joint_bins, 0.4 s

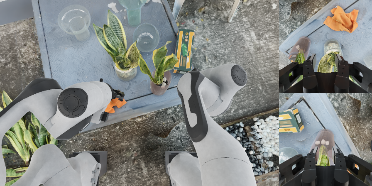R joints -18 -33 15 -159 37 131 32, 387 -244 550, 21 31 -93, -95 30 -11, 29. L joints -52 -51 13 -153 22 122 104, 320 74 683, 35 -12 -93, 33 95 0, 42. Camera 113 -47 1406, 26 2 -96, 0 -100 -2

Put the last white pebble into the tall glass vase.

129 128 127 128 128 128 127 88 128 128 128 128 128 128 128 126
